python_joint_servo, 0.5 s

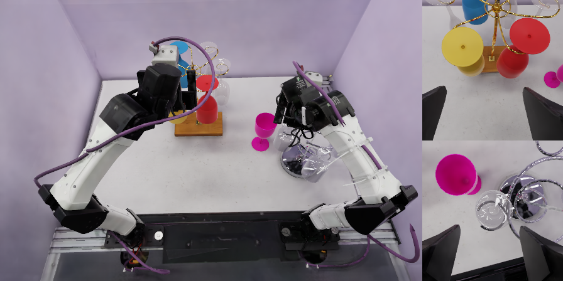R joints 27 76 94 -74 28 36, 275 -231 302, 65 -19 -73, -29 -96 -1, 72. L joints -45 81 109 -60 -35 -22, 299 126 413, 90 -10 -42, -8 -100 5, 91. Camera -204 25 954, 53 0 -84, -2 -100 -2
right.servo_j([0.465, 1.332, 1.637, -1.297, 0.484, 0.620])
right.gripper.move(0.072)
left.servo_j([-0.786, 1.409, 1.898, -1.041, -0.604, -0.392])
left.gripper.move(0.091)

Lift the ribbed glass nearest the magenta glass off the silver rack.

right.servo_j([0.451, 1.341, 1.649, -1.320, 0.482, 0.620])
